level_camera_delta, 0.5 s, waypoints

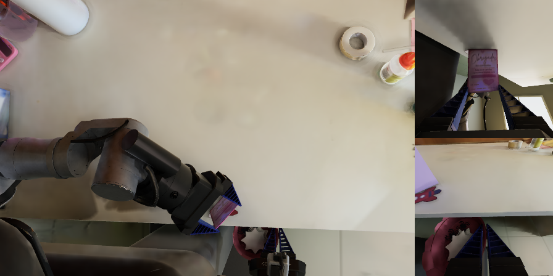R 34 889 -152, 0 53 85, 100 0 -1, 11. L -74 756 -105, 49 78 -39, 64 -2 77, 69. Camera 842, -15 99 7, 99 15 0

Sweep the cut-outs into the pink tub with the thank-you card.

R503500501500500500489 L536499464499499500460
